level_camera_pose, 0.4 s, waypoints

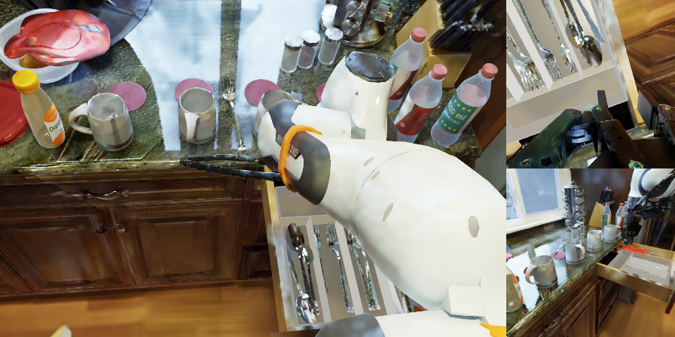R 177 795 478, -6 100 3, -97 -7 25, 37. Camera 1091, 8 84 54, 100 -9 0
R544699369494600503403493525037

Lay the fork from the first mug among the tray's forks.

R516684370491596525415479549044
